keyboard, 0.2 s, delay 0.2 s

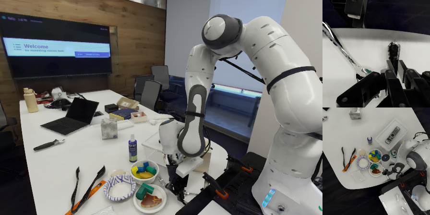R 106 602 528, 22 94 -25, -74 -1 -68, 14. Camera 641, 1 33 94, 100 -3 0

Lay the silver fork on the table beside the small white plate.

> a15 f2 s14 x14
